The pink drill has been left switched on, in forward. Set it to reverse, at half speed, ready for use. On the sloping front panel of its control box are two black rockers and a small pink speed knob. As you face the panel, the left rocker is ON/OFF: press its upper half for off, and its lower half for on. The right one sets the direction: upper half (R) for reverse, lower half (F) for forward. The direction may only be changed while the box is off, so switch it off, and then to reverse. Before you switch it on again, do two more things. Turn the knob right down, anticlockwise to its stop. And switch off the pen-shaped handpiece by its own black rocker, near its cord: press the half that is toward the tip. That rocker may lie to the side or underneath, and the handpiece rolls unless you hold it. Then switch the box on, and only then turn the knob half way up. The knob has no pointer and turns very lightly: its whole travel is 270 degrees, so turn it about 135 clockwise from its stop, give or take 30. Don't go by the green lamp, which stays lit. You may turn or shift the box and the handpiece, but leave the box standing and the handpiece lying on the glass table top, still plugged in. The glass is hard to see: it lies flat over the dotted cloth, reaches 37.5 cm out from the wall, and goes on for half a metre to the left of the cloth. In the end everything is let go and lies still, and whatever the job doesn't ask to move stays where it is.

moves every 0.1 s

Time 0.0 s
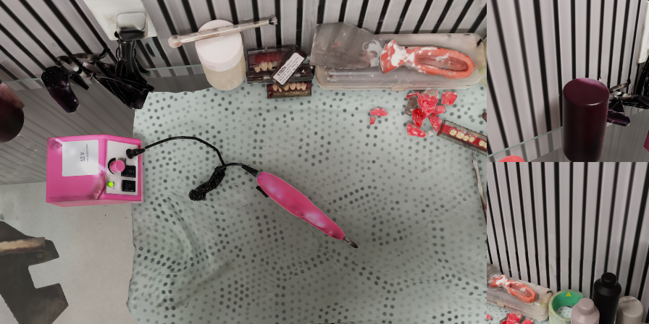C578 R606630276472558576594500535066e591607189 L398661279535557574591499459066e419618203

R486502501499497500487
R471504501498494501487
R463507501498492502473
R462506502498491502480
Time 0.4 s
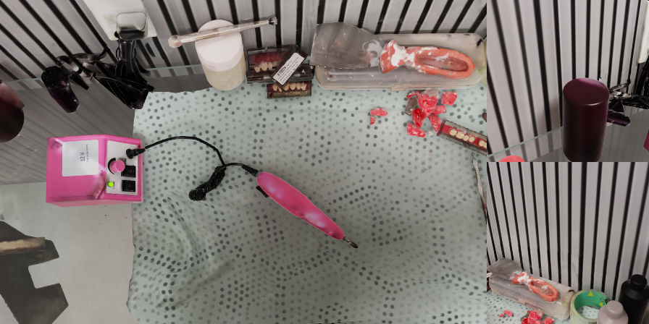C578 R595632277465560572591502542042e589609190 L398661279535557574591499459066e419618203

R463506502498492502488
R463506502498492502479
R462507502498492502480
R464507502498492501487
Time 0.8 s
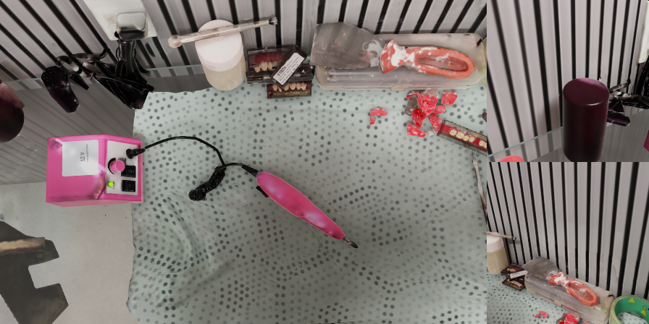C578 R582634277457561566586505551017e587611191 L398661279535557574591499459066e419618203

R464507502498492501483
R463508502498492502484
R464507502498492502493
R464508502498492501500
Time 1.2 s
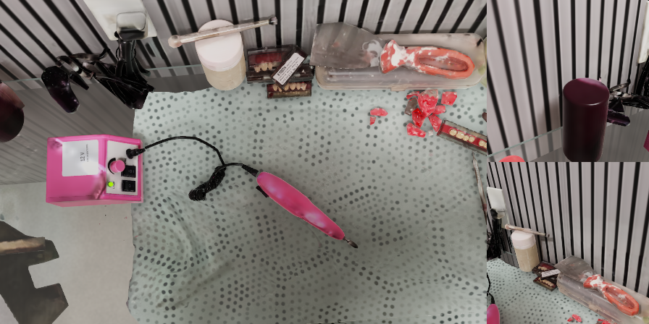C578 R566638278448563558578508562000e584614195 L398661279535557574591499459066e419618203

R464508502498492501500
R464508502498492502500
R464508502498492502500
R463508502498492502500
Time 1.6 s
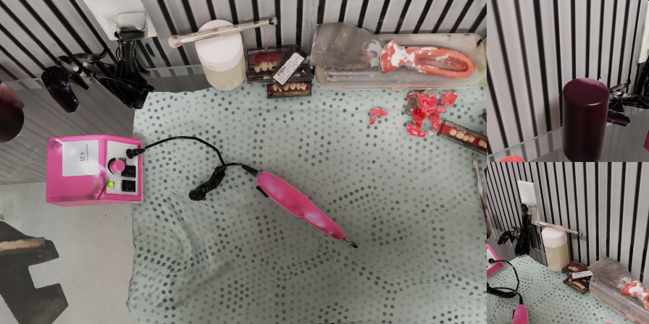C578 R552641278441564549571512570000e581617199 L398661279535557574591499459066e419618203

R464508502498492502500
R464509502498492501500e498503508
R464509502498492501500e500502508
R467508503498492501500
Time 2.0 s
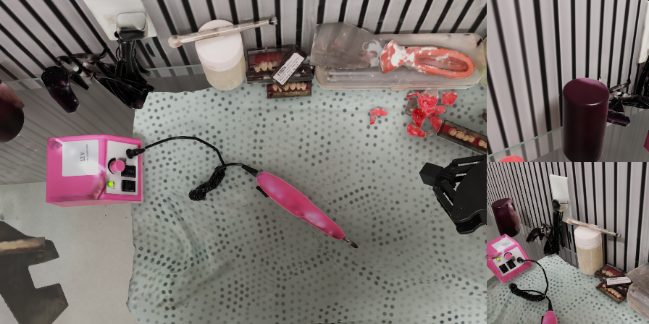C578 R537645279434565539562516577000e579618203 L398661279535557574591499459066e419618203

R467509504498492501500
R464509503498492502500
R465509503498493502500e500501511
R465509503498493502500e503500511
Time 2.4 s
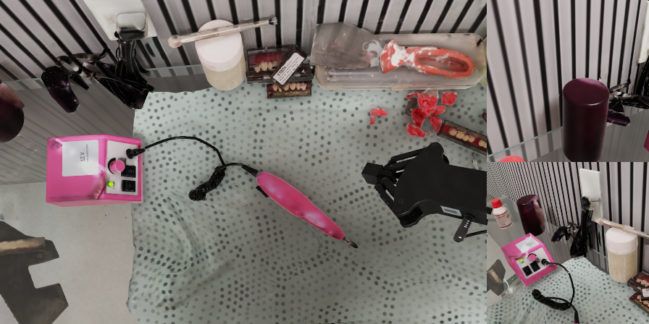C578 R523649279429564529552520583000e577620209 L398661279535557574591499459066e419618203

R468511503498492500500
R468512503498492500500
R464510503499492502500
R464510502498492502500e502499519
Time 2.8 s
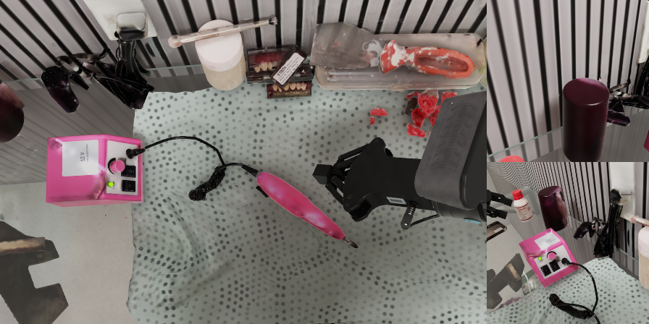C578 R509655280426564519542523588000e576621216 L398661279535557574591499459066e419618203

R465509502498492502500e507497521
R469511504499492501500
R469512503499493501500
R470509502498493501500
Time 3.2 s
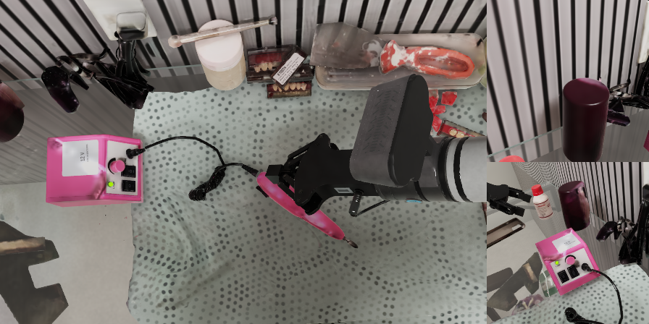C578 R497660281423564509532526591000e575620224 L398661279535557574591499459066e419618203

R477505501499495501500e504495520
R481504502500496501500e509493517
R488505502499496500500
R489505503499497500500
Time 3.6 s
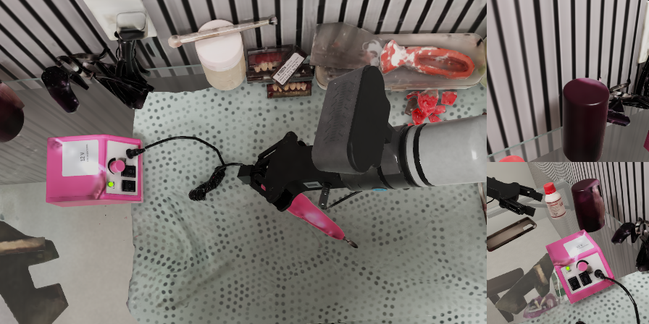C578 R490662281422563503527528592000e576619231 L398661279535557574591499459066e419618203

R489503501
R489502500500498501500e505495510
R490501500e508494512
R497501503500499500500
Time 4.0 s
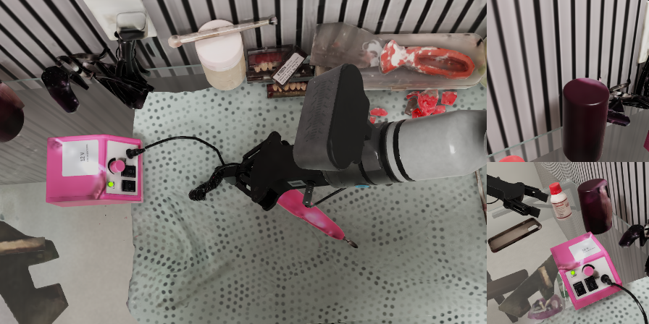C578 R486663281422562501524529593000e577617234 L398661279535557574591499459066e419618203

R497502502
R496502501500498500500
R495502500e503495509
R494500500e505495509
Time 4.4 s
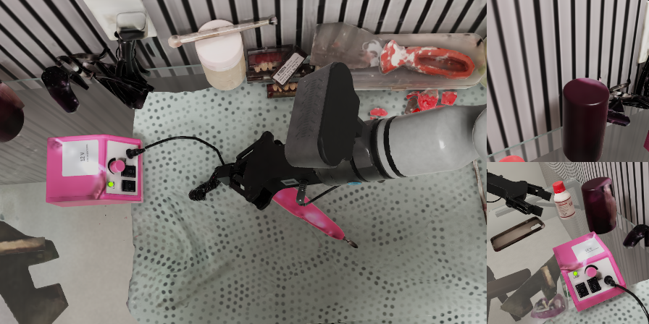C578 R484664281421562499522529593000e577616236 L398661279535557574591499459066e419618203

hold
R502500502
hold
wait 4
R494500500495506497500
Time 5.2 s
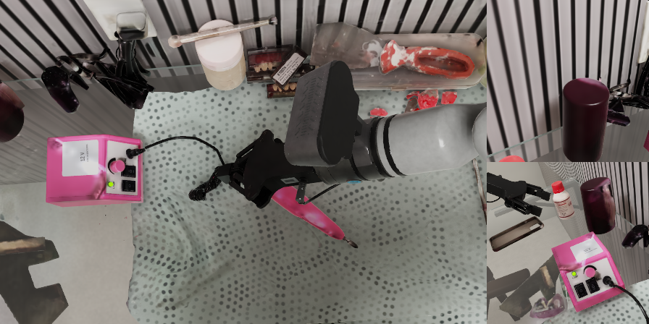C578 R484664281422563500525531592000e577616238 L398661279535557574591499459066e419618203

R488500500490512494500
R482498499491513494500
R480498498491512494500
R480499497490512494500e489496516
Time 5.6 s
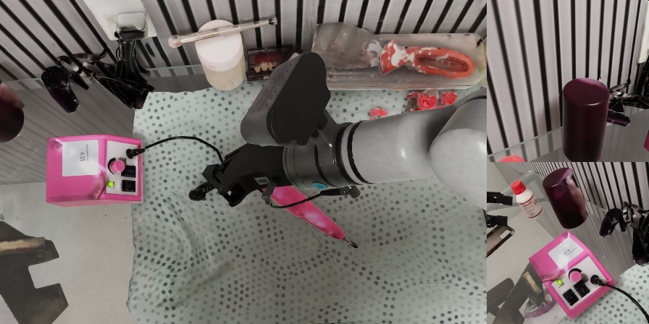C578 R480664282428570504544540581000e574616239 L398661279535557574591499459066e419618203

R480498498491513494500e489494519
R483499500492513493500
R484500501491513492500
R480499496490512493500e476493520
